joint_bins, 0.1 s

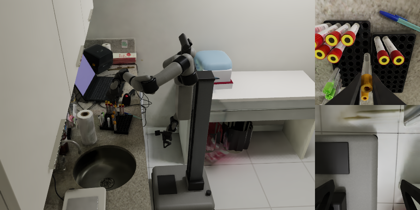R joints 42 9 4 -69 -6 9 -3, 134 -187 -426, 30 0 -95, 0 -100 0, 89. L joints -73 30 -73 -104 -2 53 -73, 481 27 124, 0 0 -100, -98 21 0, 15. Torso joints 704. Base. Camera 319 1657 1224, -6 -82 -56, -100 7 0

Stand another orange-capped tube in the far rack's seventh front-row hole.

128 128 128 128 128 128 128 253 128 127 128 129 127 128 128 26 128 128 128 128
